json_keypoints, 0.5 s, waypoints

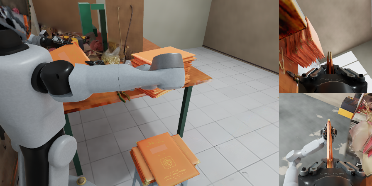R 370 -19 219, 3 99 12, 41 10 -91, 16. L 462 142 277, 19 -98 -2, -41 -10 91, 16. Camera -380 -614 590, 80 30 -52, 36 -93 1
{"right": {"points": [365.9, -138.5, 204.1, 362.5, -21.2, 234.9, 377.2, -17.7, 202.2]}, "left": {"points": [439.4, 260.3, 279.7, 454.6, 140.7, 293.5, 469.2, 144.2, 261.0]}}

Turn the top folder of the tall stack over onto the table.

{"right": {"points": [372.9, -124.8, 202.3, 368.7, -6.5, 224.5, 375.8, -4.5, 205.9]}, "left": {"points": [444.1, 274.8, 270.4, 466.4, 156.7, 277.2, 473.5, 158.7, 258.6]}}
